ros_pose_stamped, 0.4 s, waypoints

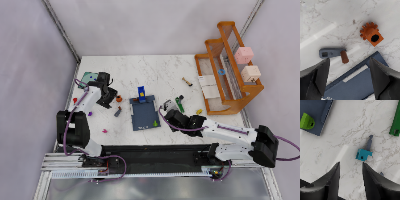R 183 -98 96, 61 24 -76, 54 -83 17, 34. L 326 262 89, 31 13 -94, 87 -44 22, 63. Camera -167 28 953, 50 0 -87, -1 -100 -1
right_pose: {position: {x: 0.1826, y: -0.0981, z: 0.0958}, orientation: {x: -0.890, y: -0.293, z: -0.349, w: 0.020}}
right_gripper: {position: 0.0344}
left_pose: {position: {x: 0.3261, y: 0.2623, z: 0.0894}, orientation: {x: 0.832, y: 0.528, z: 0.167, w: 0.029}}
left_gripper: {position: 0.0625}

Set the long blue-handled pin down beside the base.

right_pose: {position: {x: 0.1585, y: -0.2107, z: 0.0604}, orientation: {x: -0.907, y: -0.409, z: -0.098, w: 0.004}}
right_gripper: {position: 0.0340}
left_pose: {position: {x: 0.2775, y: 0.4110, z: 0.0720}, orientation: {x: 0.870, y: 0.325, z: 0.367, w: -0.061}}
left_gripper: {position: 0.0626}
